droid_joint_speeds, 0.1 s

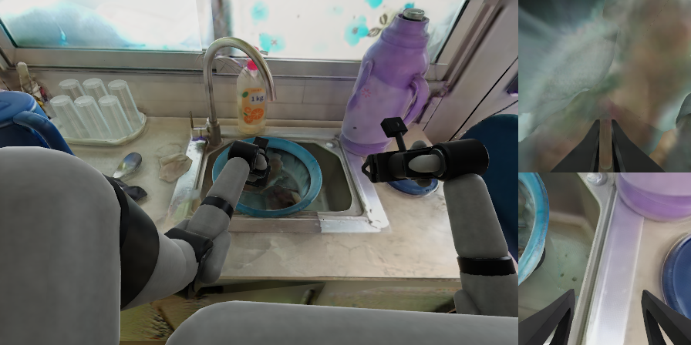R joints 4 24 6 -133 15 79 -14, 548 -228 266, 65 17 -74, 24 -97 -1, 55. L joints -13 -4 -12 -78 -1 60 -4, 624 82 117, 49 -13 -86, -27 -96 -1, 9. Torso joints 583. Base. Camera 65 61 725, 70 1 -72, 5 -100 3

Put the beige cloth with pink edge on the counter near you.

[0.00, 0.00, 0.00, 0.00, 0.00, 0.00, 0.00, 0.39, 0.12, 0.10, -0.01, -0.40, 0.09, 0.31, 0.01, 1.00, 0.000, 0.000, 0.000, 0.00]
